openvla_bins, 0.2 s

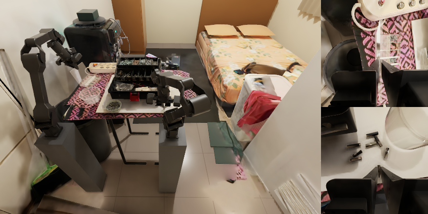R 21 -2 876, 5 50 86, 99 9 -11, 4. L -575 -267 1027, 32 58 75, 93 -3 -36, 1. Camera 628, 0 -71 -70

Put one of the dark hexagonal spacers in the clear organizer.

128 125 124 128 128 128 0 128 128 128 128 128 128 0
